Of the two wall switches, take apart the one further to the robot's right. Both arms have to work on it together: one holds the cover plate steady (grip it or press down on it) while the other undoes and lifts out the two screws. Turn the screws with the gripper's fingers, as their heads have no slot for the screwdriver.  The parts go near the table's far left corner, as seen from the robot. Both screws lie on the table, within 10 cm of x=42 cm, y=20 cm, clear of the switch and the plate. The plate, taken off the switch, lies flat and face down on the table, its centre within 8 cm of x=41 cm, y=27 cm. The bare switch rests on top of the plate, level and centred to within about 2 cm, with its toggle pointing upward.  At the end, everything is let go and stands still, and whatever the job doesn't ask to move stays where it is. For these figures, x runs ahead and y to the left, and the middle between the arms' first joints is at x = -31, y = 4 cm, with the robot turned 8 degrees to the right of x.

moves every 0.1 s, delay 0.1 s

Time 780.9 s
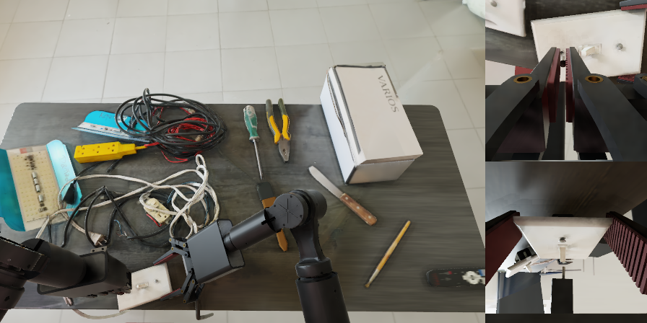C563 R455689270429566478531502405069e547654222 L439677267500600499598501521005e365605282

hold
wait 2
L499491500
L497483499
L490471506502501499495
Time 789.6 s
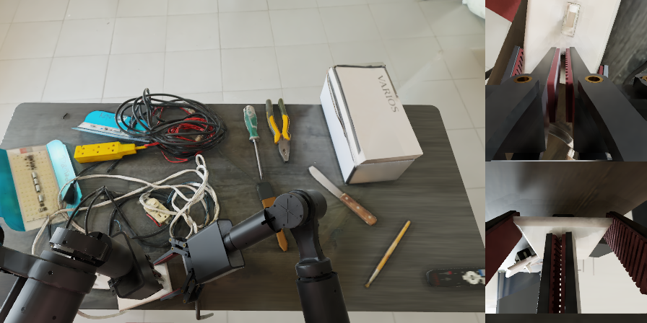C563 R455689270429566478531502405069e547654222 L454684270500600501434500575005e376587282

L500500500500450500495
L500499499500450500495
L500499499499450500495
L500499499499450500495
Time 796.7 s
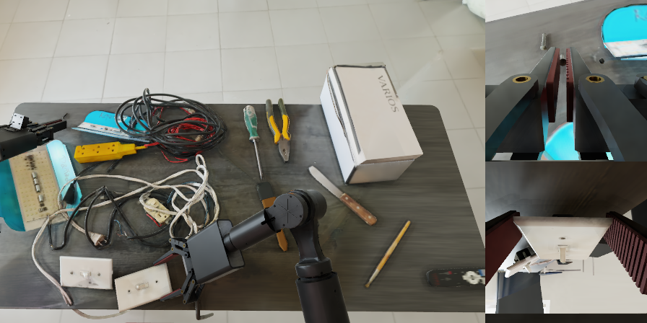C563 R455689270429566478531502405069e547654222 L374687375522567570595500470013e283599280

L500500500
hold
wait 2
R500494500 L499492498
R500488500 L499484495
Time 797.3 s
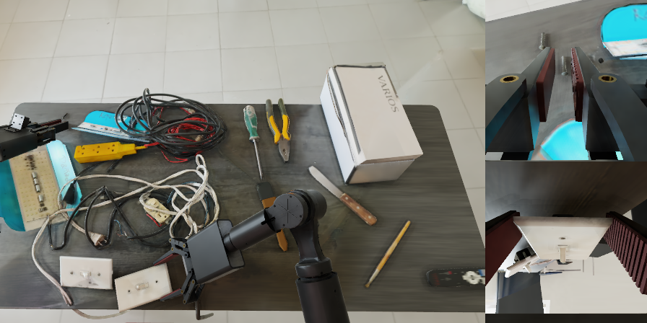C563 R455689269429567477531501405069e547654222 L374687374522568570595500470014e283597280

R500484500 L498468492500500500540
R500483501 L497456490500500500540
R499476504 L499447484497501496540
R498469508 L502443479494503492540
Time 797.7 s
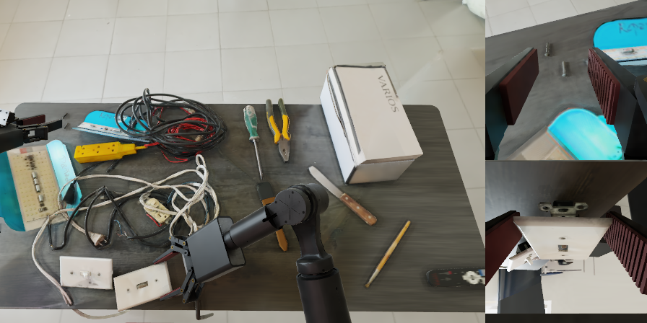C563 R456682270430567477530500405069e546654226 L373671368524569568595498469055e277590278

R489463519508496506490 L508451475489507486530e467467480
R481459529515493512490 L514462471484510481519e468468476
R476463533519492516490 L514471472481510479507
R473469534522491518490 L514476474481509478500
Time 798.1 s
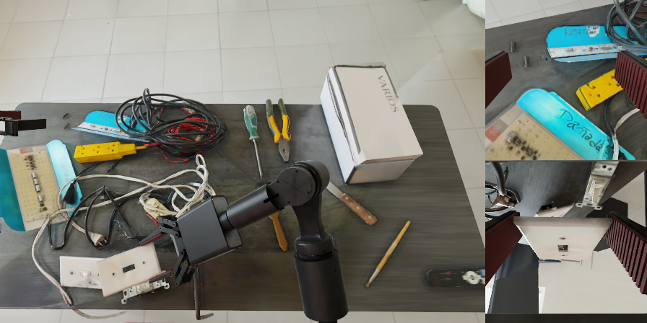C563 R449666281422560484537524410069e543653234 L379656356549574546585470458083e266578272

R472472534522492518490 L516477475481508477500
R472471533522492518490 L518477473479509477500
R473471533522491518490 L521475471477510475500e500530497
R473471533522491518490 L524474467476511473500e506541501
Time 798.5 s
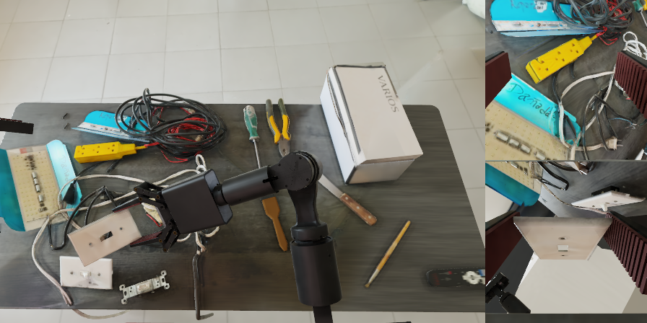C563 R438656297410543491537563432069e540651239 L385648345574564518565437457083e264577270

R472471533521491518490 L522477470477509476500
R472471533521491518490 L518481472479510479500
R472470533521491519490 L519481471480511479500
R472469533521491519490 L519481471480511479500
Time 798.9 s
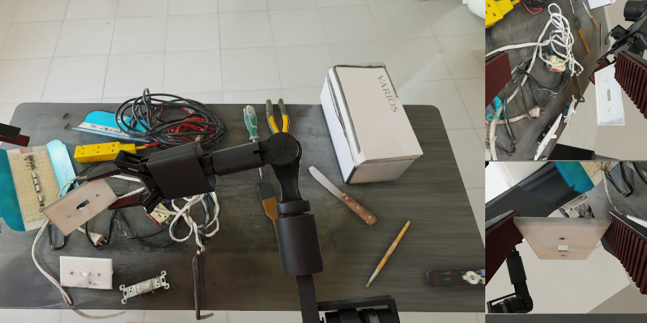C563 R427645311403521488524591465069e532647249 L393639332592538488534410474083e271593272

R472470533520491518490 L519482472481511479500
R473470532519491517490 L518483473482511480500e539544509
R478474525515493513490 L515486479486508485500e534537505
R484481519510495510490 L512489484490506488500
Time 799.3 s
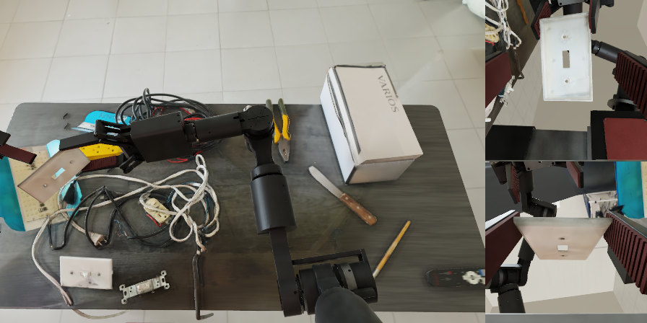C563 R416634324402503479504600496069e523638263 L401632321595507469505400495083e283607276

R492489510505497506490 L506495492495503494500
R497494503 L503499499
R500497500
hold
